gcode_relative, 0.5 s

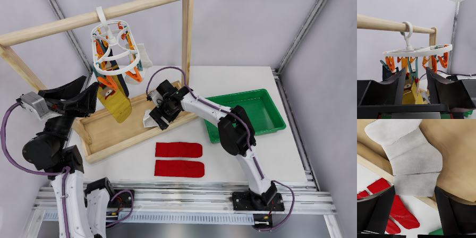R 346 85 60, 14 44 -89, 85 -51 -12, 78. L 229 269 469, 74 -40 53, -48 -88 0, 39. Camera -121 8 864, 51 2 -86, 2 -100 -1

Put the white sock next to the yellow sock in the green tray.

T1 G91 G1 X1.9 Y0.8 Z21.3 A-0.5 B-0.4 C0.0 S73.2
